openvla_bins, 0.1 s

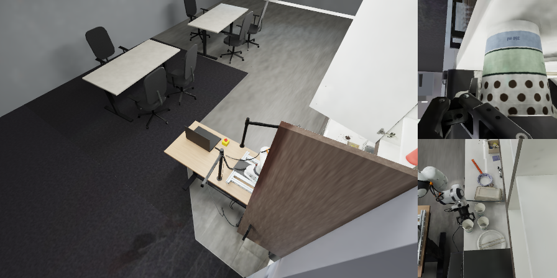R 910 553 1881, -29 95 -12, 95 26 -20, 81. Camera 1880, 0 -62 -78

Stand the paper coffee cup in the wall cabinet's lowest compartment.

127 125 125 128 128 128 233
